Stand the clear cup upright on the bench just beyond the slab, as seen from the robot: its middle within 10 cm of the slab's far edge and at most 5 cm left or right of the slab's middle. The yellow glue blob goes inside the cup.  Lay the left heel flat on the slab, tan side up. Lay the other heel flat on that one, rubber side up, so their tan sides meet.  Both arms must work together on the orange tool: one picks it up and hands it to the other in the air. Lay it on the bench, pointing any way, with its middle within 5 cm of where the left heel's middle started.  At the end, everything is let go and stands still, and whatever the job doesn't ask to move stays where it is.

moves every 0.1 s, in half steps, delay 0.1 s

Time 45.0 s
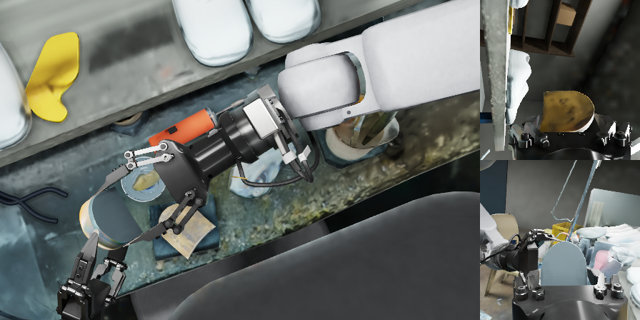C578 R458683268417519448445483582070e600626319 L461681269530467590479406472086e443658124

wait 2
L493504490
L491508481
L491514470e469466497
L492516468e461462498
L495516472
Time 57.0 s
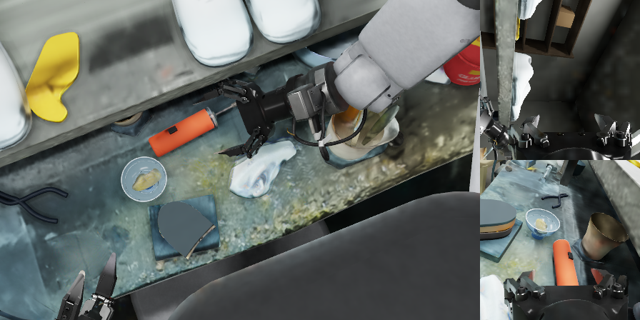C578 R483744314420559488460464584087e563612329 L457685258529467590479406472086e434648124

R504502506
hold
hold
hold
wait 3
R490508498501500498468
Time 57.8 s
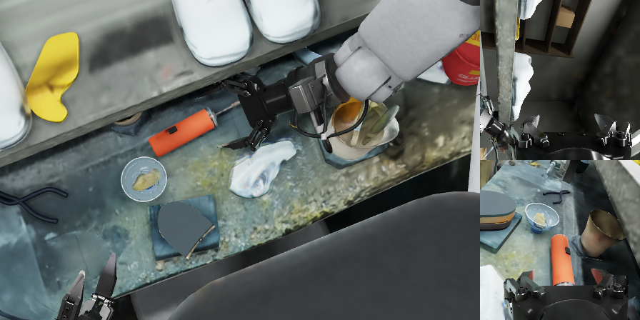C578 R483745316421560487458463583087e562611329 L457685258529467590479406472086e434648124

R480514496501500498468
R475516493500500500477e513526506
R484510497499500502493e529524504
R484510502
R478514499
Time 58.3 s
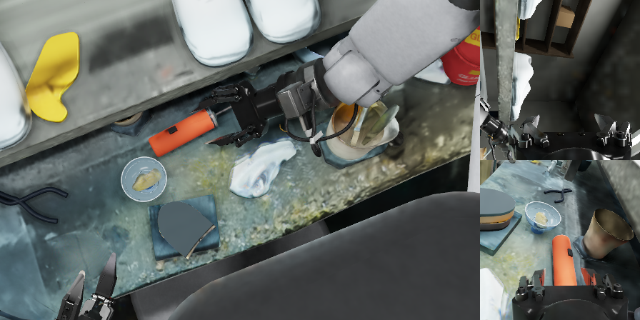C578 R480748315421560487458463583056e563615329 L457685258529467590479406472086e434648124

R481512498
R485506500e517516501
R487506501e522518501
R485510500
R479514497
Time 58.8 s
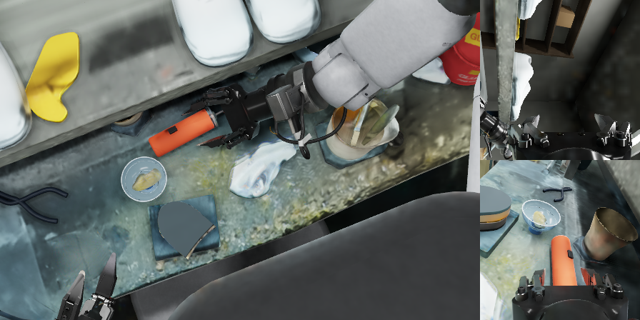C578 R476750314421560487458463583056e564619330 L457685258529467590479406472086e434648124

R481512498
R485508500
R493504501502502501467e511510500
R495500502502500501467e513506499
R498498499500500500477
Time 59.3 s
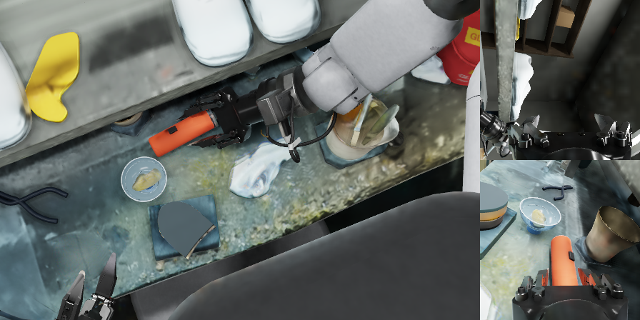C578 R473753314421561487458462582042e562622330 L457685258529467590479406472086e434648124

R498498499500500500486
R498498499500502500486
R498498499500502500486
R498492499
R498484499
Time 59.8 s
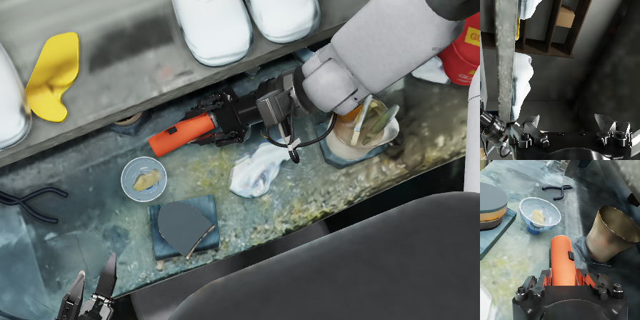C578 R473753314422561487458463583038e563622330 L457685258529467590479406472086e434648124

R497474501
R498468504
R498470504
R510478498e526486496
R520488494e533494495
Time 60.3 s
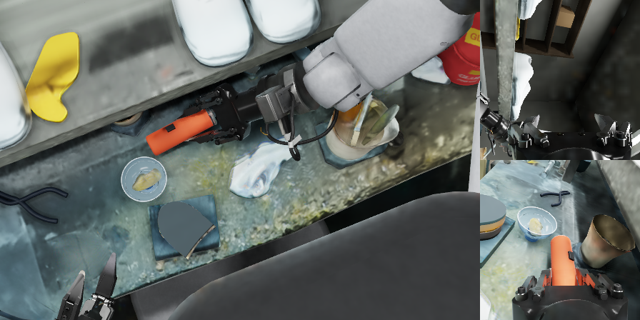C578 R473748314422561487458463583038e565617330 L457685258529467590479406472086e434648124

R519490491
R516488494
R515490496
R514492497
R511492496
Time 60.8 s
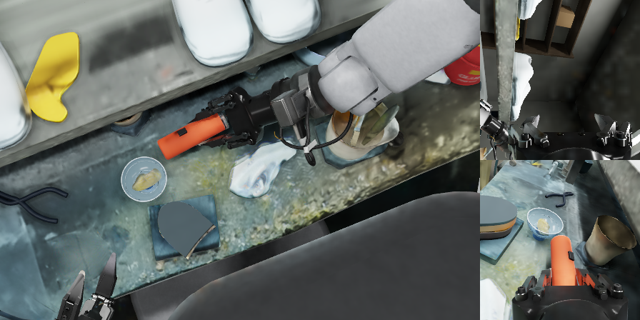C578 R478746312422561487458463583038e570616329 L457685258529467590479406472086e434648124

R510492498
R510492498
R509492500
R507492499
R507492499e519500495
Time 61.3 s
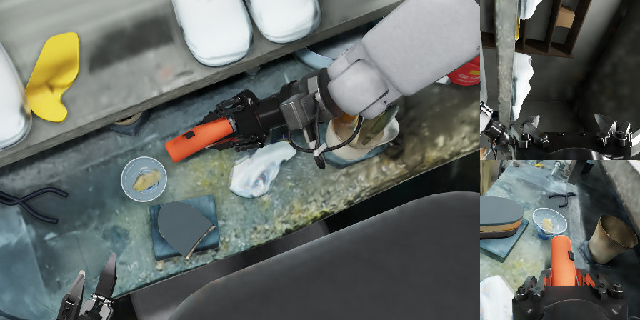C578 R481745310422561487458463583038e573615328 L457685258529467590479406472086e434648124

R507494499e521500496
R504492500
R503492497
R505492498
R507494499
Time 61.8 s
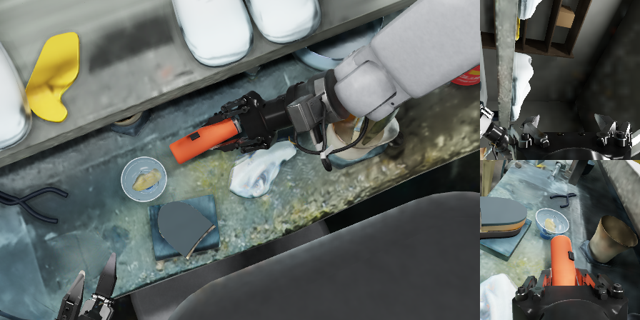C578 R484744309422561487458463583038e576615327 L457685258529467590479406472086e434648124

R506494501
R507494499
R505492498
R505492498
R502494501
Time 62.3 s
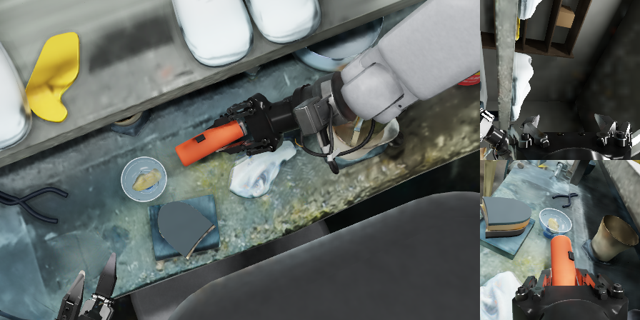C578 R486744308422561487458463583038e578614327 L457685258529467590479406472086e434648124

R499496502
R497496503
R497496503
R497494503
R497496501
hold
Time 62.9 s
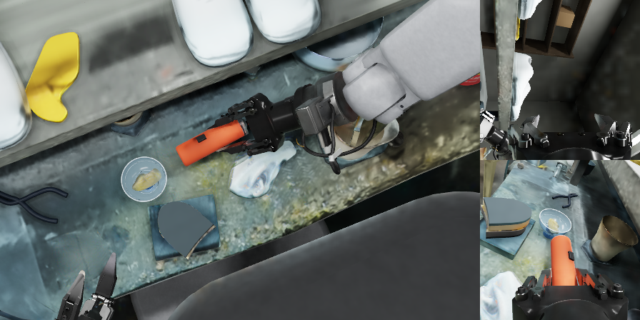C578 R486743308422561488458463583038e577613327 L457685258529467590479406472086e434648124

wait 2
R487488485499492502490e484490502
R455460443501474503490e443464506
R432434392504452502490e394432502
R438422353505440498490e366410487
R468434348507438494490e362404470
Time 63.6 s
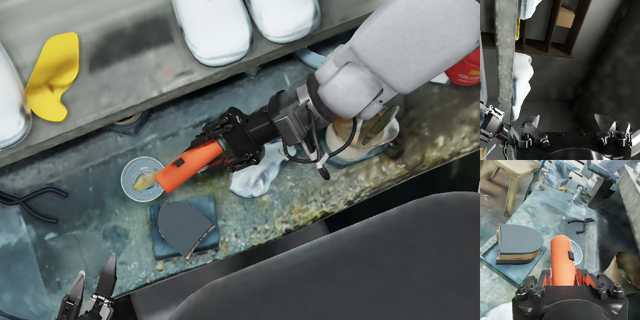C578 R478736297424560474445461574038e567607327 L457685258529467590479406472086e434648124

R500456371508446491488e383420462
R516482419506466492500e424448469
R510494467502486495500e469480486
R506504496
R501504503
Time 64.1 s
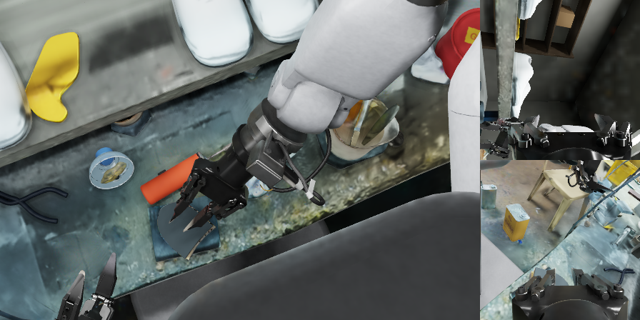C578 R475725271441565451420462546024e543590320 L457685258529467590479406472086e434648124

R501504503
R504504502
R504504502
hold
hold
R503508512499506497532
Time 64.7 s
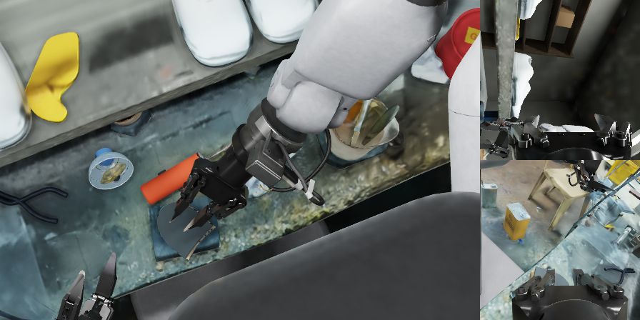C578 R475726271442565452420462546024e544590321 L457685258529467590479406472086e434648124

R506514522498512495532
R507518525496514494523e551524518
R507516525496514494507e561528520
R501508518497510497500
R502510516498508495500
